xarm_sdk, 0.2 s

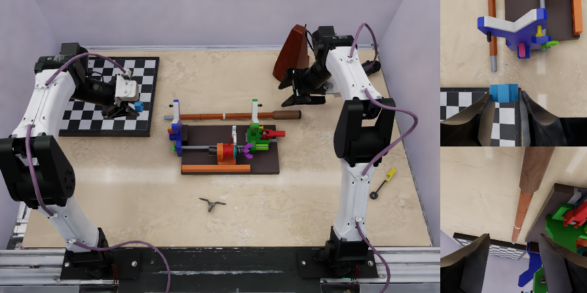R 465 -201 105, 13 28 -95, -98 -8 -16, 56. L 374 215 185, 15 -79 -60, -97 1 -25, 27. Camera -165 -13 957, 48 1 -88, 0 -100 -1
right.set_servo_cartesian([464.9, -201.5, 105.4, -170.6, 15.1, -82.8])
right.set_gripper_position(544)
left.set_servo_cartesian([373.7, 215.1, 185.3, -157.4, -49.6, -108.2])
left.set_gripper_position(265)

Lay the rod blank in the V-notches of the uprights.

right.set_servo_cartesian([453.3, -207.2, 75.6, -179.6, 14.1, -89.0])
right.set_gripper_position(546)
left.set_servo_cartesian([373.7, 215.1, 185.3, -157.5, -49.7, -108.1])
left.set_gripper_position(152)
